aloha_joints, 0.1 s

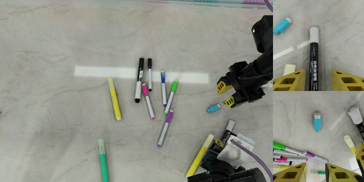R joints 3 127 112 -84 -23 66, 388 -221 97, -19 38 -91, -90 -43 1, 22. L joints -73 140 104 -13 -33 -32, 264 -234 34, 68 -35 -64, -46 -89 0, 31. Camera 149 3 755, 35 1 -94, 4 -100 0
[-1.270, 2.441, 1.807, -0.235, -0.579, -0.567, 0.33, 0.059, 2.224, 1.947, -1.470, -0.395, 1.147, 0.24]

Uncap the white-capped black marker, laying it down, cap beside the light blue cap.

[-1.272, 2.459, 1.786, -0.216, -0.581, -0.581, 0.33, 0.059, 2.224, 1.947, -1.470, -0.395, 1.147, 0.22]
